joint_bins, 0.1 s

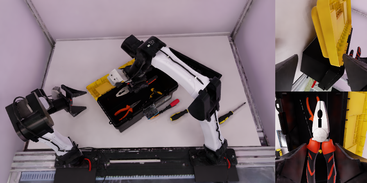R joints 47 117 126 -82 -27 -76, 263 44 220, -16 49 -86, 81 56 17, 59. L joints 33 93 35 -16 62 -31, 277 297 74, 60 -67 -43, 44 -17 88, 88. Camera -199 -9 956, 51 3 -86, -1 -100 -4

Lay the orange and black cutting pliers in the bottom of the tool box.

128 131 126 129 129 128 53 128 128 128 128 128 128 254
